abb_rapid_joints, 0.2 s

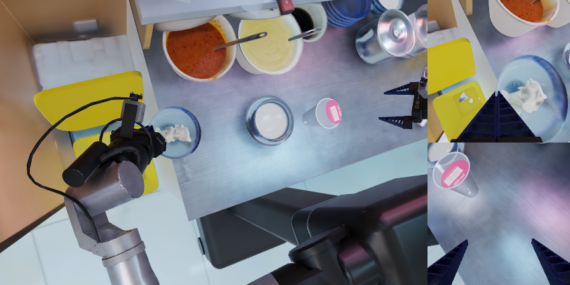R joints 29 -67 -31 -118 -102 74 -135, 243 -355 140, 28 51 -81, 73 -66 -17, 103. L joints 14 80 14 -92 114 61 126, 349 420 145, 43 -46 -78, -41 -87 29, 3. Camera 278 495 887, -1 -30 -96, -25 -92 29
T_ROB_R: MoveAbsJ [29.1,-66.6,-31.4,-117.7,-102.3,74.1,-134.9], vmax, fine, tool0;
T_ROB_R: g_MoveTo 102.7;
T_ROB_L: MoveAbsJ [14.2,79.6,14.1,-92.2,114.3,61.2,125.7], vmax, fine, tool0;
T_ROB_L: g_MoveTo 2.6;

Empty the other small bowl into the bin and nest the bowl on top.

T_ROB_R: g_MoveTo 103.4;
T_ROB_L: MoveAbsJ [17.2,79.3,17.1,-88.8,113.6,62.4,128.8], vmax, fine, tool0;
T_ROB_L: g_MoveTo 0.0;
